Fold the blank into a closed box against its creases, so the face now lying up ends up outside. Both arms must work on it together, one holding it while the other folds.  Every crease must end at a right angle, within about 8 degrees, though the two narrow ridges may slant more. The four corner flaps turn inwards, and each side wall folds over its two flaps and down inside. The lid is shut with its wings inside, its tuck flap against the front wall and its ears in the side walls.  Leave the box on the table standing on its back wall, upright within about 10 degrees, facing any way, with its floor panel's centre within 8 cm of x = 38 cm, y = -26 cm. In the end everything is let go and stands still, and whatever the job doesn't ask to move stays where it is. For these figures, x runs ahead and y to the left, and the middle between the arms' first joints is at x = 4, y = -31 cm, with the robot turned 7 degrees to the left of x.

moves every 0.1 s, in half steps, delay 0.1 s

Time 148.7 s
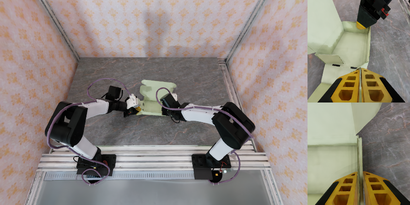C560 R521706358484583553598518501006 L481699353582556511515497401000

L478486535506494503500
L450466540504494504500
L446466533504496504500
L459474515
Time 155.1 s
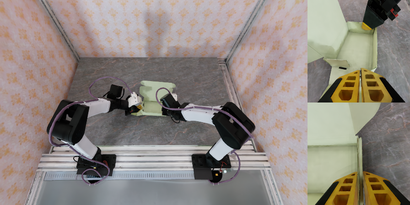C560 R521706358484583553598518501006 L481699356580558514518499402000

L468498495504502499500
L486516491506506500500
L492520491506504500500
L494514497
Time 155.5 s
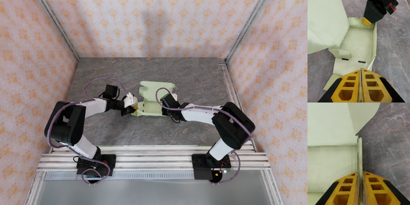C560 R521706358484583553599517502006 L476700355580558514518499402000

L494508500
L504506502
L511506500
L517508500
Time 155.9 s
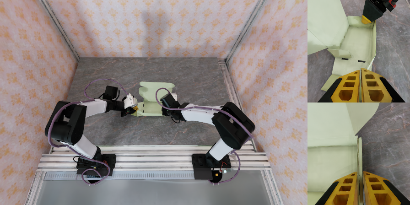C560 R521706358485583553599517502006 L476701355580558515518500402000

R496498501 L520508503
R496498501 L518508499
R496498501 L518506496
L518506496
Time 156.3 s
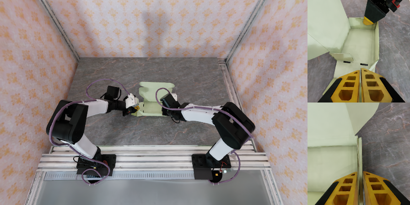C560 R521706358485583553599516502006 L478701357580557517518503402000

L520508495
L523508495
L517506495
L511506495494500497500
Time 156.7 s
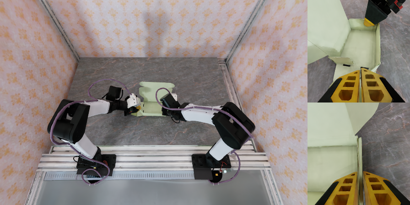C560 R521706358485583553599517502006 L481701357580557517518504402000

L507506493493500498500
L506506492493502498500
L504506490494502500500
L506506489494502500500
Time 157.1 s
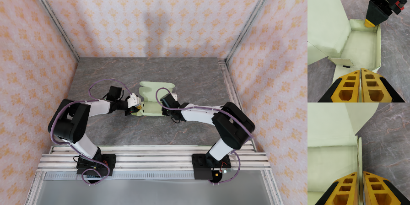C560 R521706358485583553598517501006 L481701358581557518519504402000

L506506489494502500500
L504506490494502500500
L504506490494502500500
L504506490494502500500
L504504490494502500500
L504490490494502500500
L506476492
L509464492
L510450493
L507452496
L507456502
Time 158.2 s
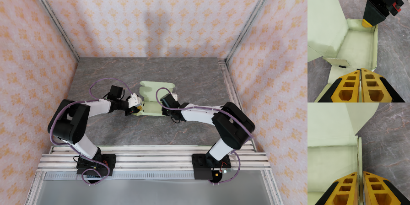C560 R521706358484583553598519500006 L482700356579559514518499402000

L482454504506500494500
L462450506509500495500
L463450505509502495500
R503504497500496494494 L457460508511502495500
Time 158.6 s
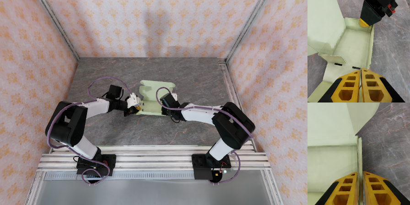C560 R520706358483583554598520500006 L480699354579559513519497402000

R507508493497496494495 L457472505510502496500
R509508495497496494495 L457476505511502497500
R509508495497498494495 L459478503511502497500
R509508495 L469478505511502500500
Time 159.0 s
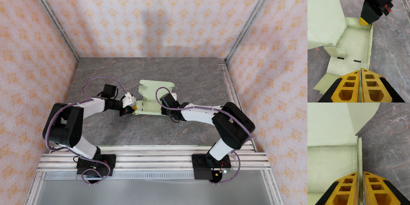C560 R519705359482582554598520502006 L473698354580559513519496402000

R510508493497500494495 L483482505511504497500
R513512490496500493495 L496482507514506495500
R513512490496500493495 L498484510516504493500
R511510492496500493495 L497488511514502492500
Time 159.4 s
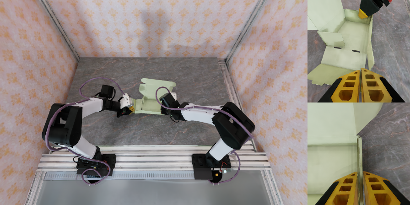C560 R519705359482582555598520502006 L470700352579561511519494402000

R513510490496500493495 L498490516514502492500
R511510492497500494495 L500484523519502490500
R511510492496500496495 L502476526521504491500
R511510492496500496495 L504470527521504491500
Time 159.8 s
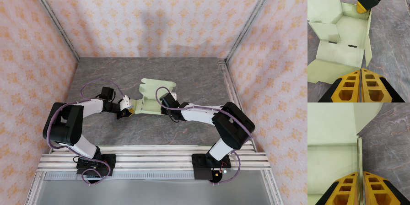C560 R519705359482582554598520502006 L470703351578562510519492402000

R510510493 L504468527521504491500
R509508495 L504468527521502491500
R506506494 L504466527521502491500
R504504496 L505468523517502492500
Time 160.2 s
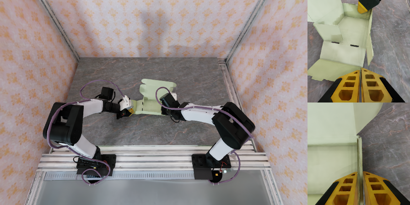C560 R520705358483583553598519501006 L469703352578561512519495402000

R503504497 L507472516513504493500
R503504497 L507474510510504493500
L505476509507502493500
L504478507506502494500
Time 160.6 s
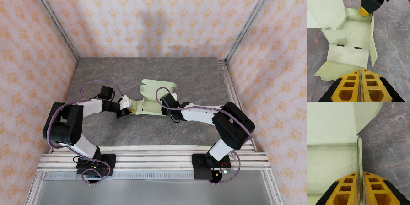C560 R520706358484583553598519501006 L470701353580559513518498402000

L504484507
L503492506
hold
hold
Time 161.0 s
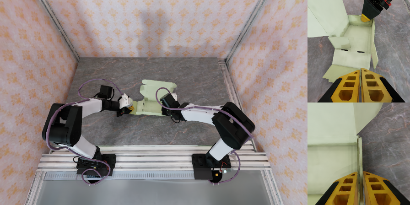C560 R520706358484583553598518501006 L470699354581557514517501401000

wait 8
L499504499
hold
hold
L496502487497512503500
L493502479494528506500
L491504470491540505500
L488512456486546505500
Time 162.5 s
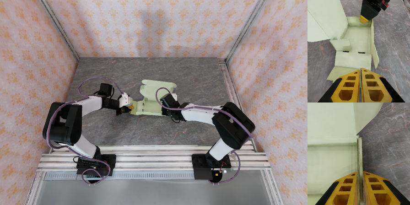C560 R520706358484583553598518501006 L470697356581558511510504401000

L496518421483534502500
L504516397484522501500
L525516407486512500500
L542510434490506498500
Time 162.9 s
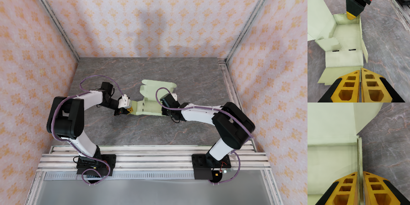C560 R521706358484583553598518501006 L470699347580560496495500400000

L547506480494504497500
L537508509
L523508530496496498500
L519508543494496500500
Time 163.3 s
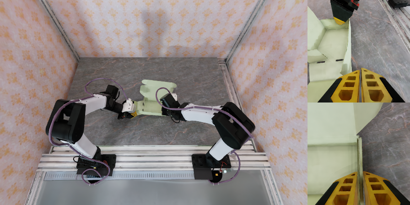C560 R521706358484583553598518501006 L476699345580559493491499400000

L516508540494496500500
L514508529
L512512519494498500500
L514514517493500501500
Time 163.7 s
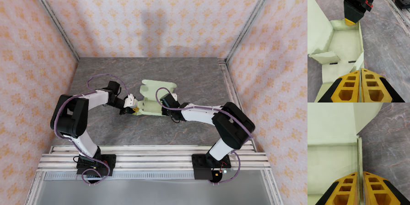C560 R521706358484583553598518501006 L477699352580559494493500400000

L517514514493500501500
L520512512493500501500
L518514507493500501500
L515514505493498501500
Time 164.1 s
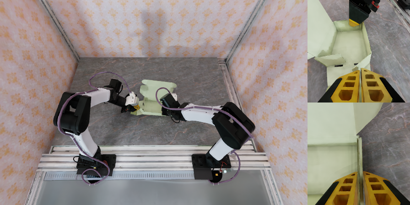C560 R521706358484583553598518501006 L479699355581559494493500400000

L517516503493498501500
L520516503
L520516503
L514514503
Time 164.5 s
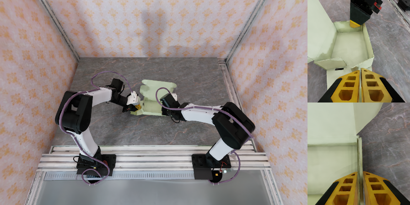C560 R521706358484583553598518501006 L481699356581559493493498400000

L510514502
L506514500
L506514500
L504514499
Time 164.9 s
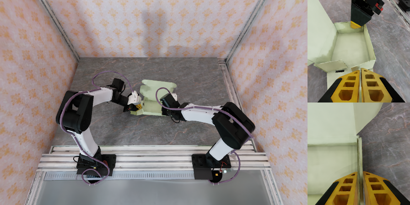C560 R521706358484583553598518501006 L482699356581559493493498400000

L504514499
L504512499
L503508500
L500506500
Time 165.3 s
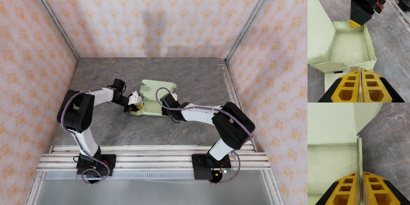C560 R521706358484583553598518501006 L483701356581559492493496400000

L499504501
hold
hold
hold
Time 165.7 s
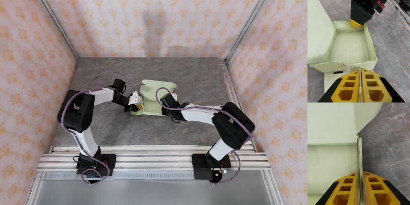C560 R520706358484583553598518501006 L483701356580559492493496400000

hold
hold
L467484501
L436468500499498499500
L427460496482472493514
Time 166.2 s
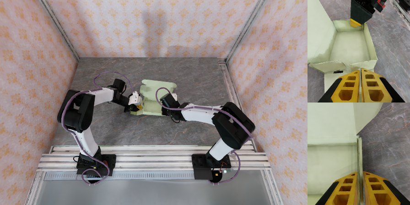C560 R520706358484583553598518501006 L480701357580560493494497400000

L431456486464450485507
R500494500 L450452471450434476505
R500490500 L459448475444424471500
R500484500 L462446489444418468505
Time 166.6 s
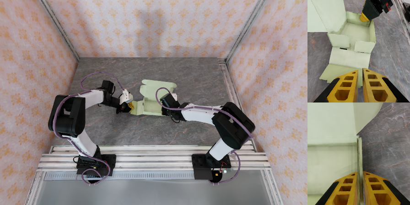C560 R520706358484583553598518501006 L468698354582557506524476406005

R500480500 L460446499443414466500
R500480500 L472460505443414466506
R500480500 L480478508443414466500
R500480500 L488500511444412468507
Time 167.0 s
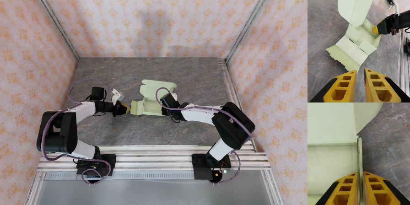C560 R520706358484583553598518501006 L463695352582552524552450431012

R500480500 L490512518445408472505
R499482501 L491514525448406475507
R499488501 L491510531451404475504
L487496535471428481500
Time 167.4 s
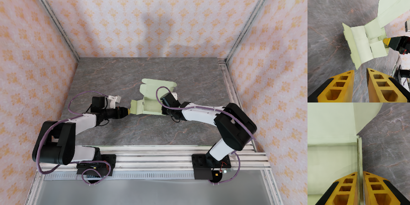C560 R520704358483583553598519502006 L463701349574555539565428478020

R501502499 L485486534489450488500
L485478531504472493500
L490480521509484497500
L491480514511490497500
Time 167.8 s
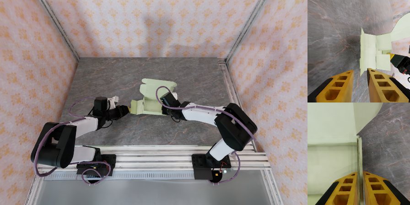C560 R521704358484583553598518501006 L462702351566557548564423504021

L493482510511494500500
L496484507511496500500
L497490506508498500500
L497496503
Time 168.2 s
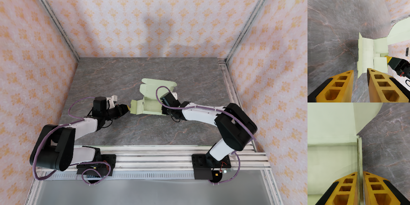C560 R520704358484583553598518501006 L462700353565555552563423503021

hold
hold
hold
L504510504500500492500
L510520510500500480500
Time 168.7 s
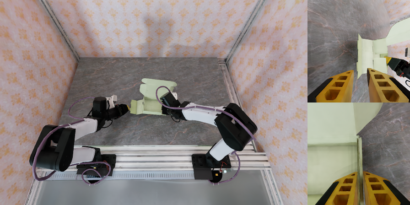C560 R520704358484583553598518501006 L462699353565554553563422502021

L521528516498500480500
L528522518499502484500
L531500523503504489500
L525492517506504492500
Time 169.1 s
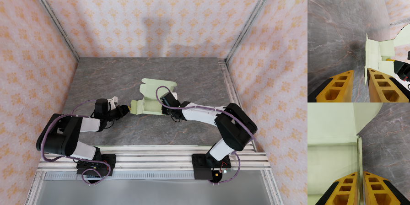C560 R520704358484583553598518501006 L464705355567551554558419505021

L522496517503504494500
L519500520
L519506520
L519504523
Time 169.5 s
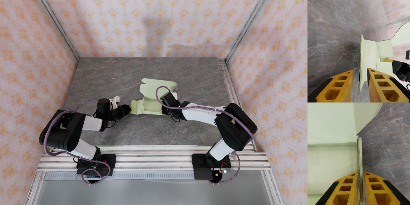C560 R520704358484583553598518501006 L466705355569550553557418503021

L519502523
L518502524
L512500521
L508500517
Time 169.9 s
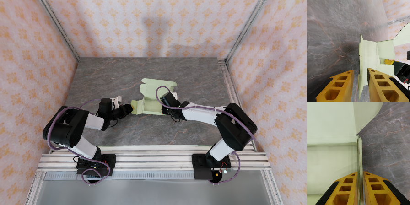C560 R520704358484583553598518501006 L468706357569549553557418503021

L505498514501498499478
L505500514500500500478
L505502511500500500494
L505502511
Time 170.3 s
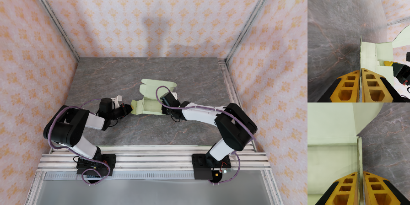C560 R520703358484583553598518502006 L468706357569549553556417503001

L504502510
L503500509
R497502497 L500500506
hold
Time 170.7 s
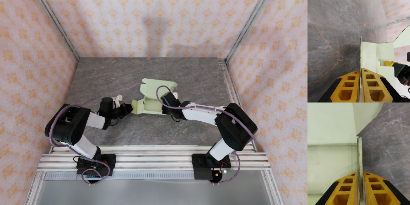C560 R521703358484583553598518501006 L469706358569549553556417503001

R500502497
R500502497
R500504497
R500504497
R500504497
R502504496
R502504496
R502504496
R502504496
R502504496
R502504496
R502504496
R503504497
R502504496
R502504496
R503504497
R503504497
R503504497
R501504499
R501502499
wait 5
R500504497499500496495 L497492500500500514500
R500506497499500493495 L493484498501500527500
R500506497499500490495 L493474496501498538500
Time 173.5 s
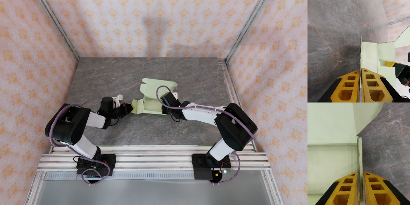C560 R521703359484583554598519500006 L469706359569550553558419502001

R499508496499498490495 L492474494499498545500
R499508496497498489495 L493478493498498549500
R497506497497498489495 L493484493498496552500
R493506496496496487495 L495490489496496554500
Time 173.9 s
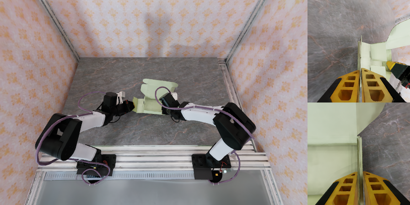C560 R522705358488583555599514499006 L471700359557563553574433500001

R490504496496496487495 L496492487497494555500
R490502496497496486495 L500492489497494555500
R492500497497496486495 L503492489499494554500
R493500498497496486495 L504496490499494554500
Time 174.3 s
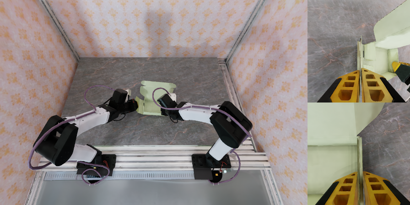C560 R521706358492584554600510500006 L475696359541574553588452500001

R494502497496496484495 L504506493497494555500
R499502496495498486495 L495516491495494544500
R500502494495496486495 L490518490496496542500
R502502496496496487495 L489516488496496540500
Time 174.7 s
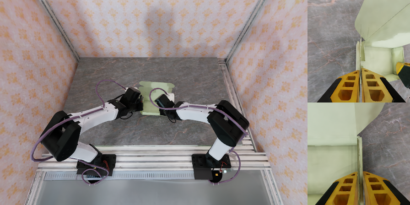C560 R520706358495584554600506500006 L478696359526580553595469500001

R501500499497498489495 L496512493498496538500
R499500499497498489495 L497510494499496534500
R499502499497496489495 L493510493498496532500
R499502499497496489495 L493512493498496532500
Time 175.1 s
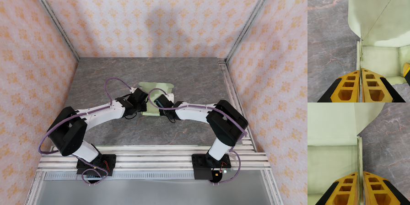C560 R520707358497584554600504500006 L480697358514583554599483500001

R500502497496496490495 L489510491498496527500
R500502497496496490495 L483508491498496518500
R500502497496496490495 L478506491498496516500
R500502497496498493495 L479506492498496513500
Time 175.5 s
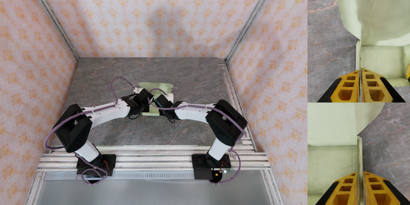C560 R519707358498584554600502500006 L481697358508584554600491501001

R500502497497498494495 L482506493497496511500
R504502499 L483504494498498510500
R504500499 L487504495500498508500
R504500499 L490502496500498506500
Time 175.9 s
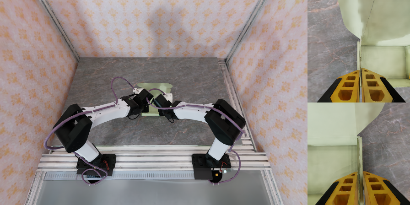C560 R519707358499585553600501501006 L479697358504585553600494502001

R504500499 L494502497
hold
hold
hold
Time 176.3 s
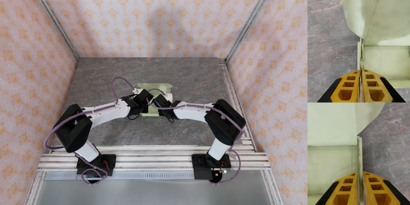C560 R519707358499585553600500502006 L479698357502585553600496502001

hold
hold
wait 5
R501500501500500500515
R503500500500500500515
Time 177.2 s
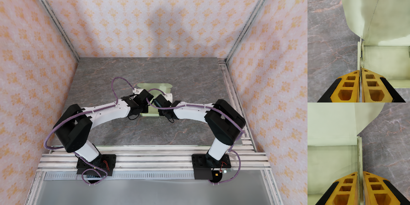C560 R519707358499585553600500502007 L479697357502584554600496502001

R500500500500500500512
R494496506
R494496508
R493496507
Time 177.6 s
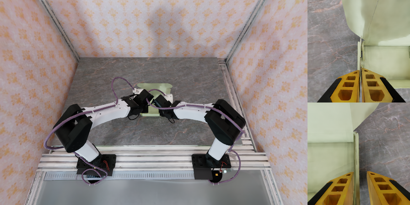C560 R521707356501586551600497502019 L479697357502584554600496502001

R493496507
R493496507
R494488503504500513500
R494480500502500523500
R494474494502500531500
R496462493503500538500
R492440491506500541500
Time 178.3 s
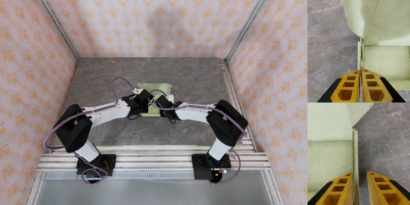C560 R521707355496586551600503502019 L479697357502584554600496502001

R486424488505500543500
R485438493504500533500
R487460495502500523500
R504482496511474517500
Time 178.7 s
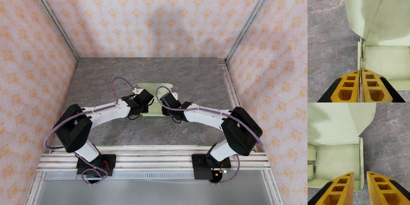C560 R520699355483583553598518503019 L479697357503584554600495502001

R516484499525446517500
R523476503538422519493
R505454514550406524493
R487442521559394527492
